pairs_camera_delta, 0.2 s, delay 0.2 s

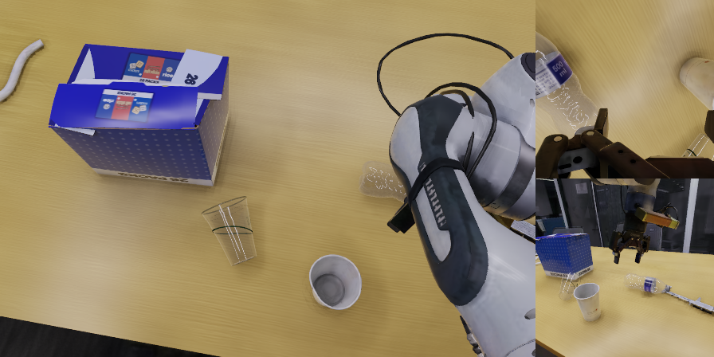R 223 50 860, -22 48 85, -60 62 -51, 88. Camera 989, 0 -34 -94

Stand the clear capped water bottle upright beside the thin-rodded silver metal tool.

position x=+61 y=-28 z=+33 rotation rx=+13.4 ry=-15.0 rz=-6.8
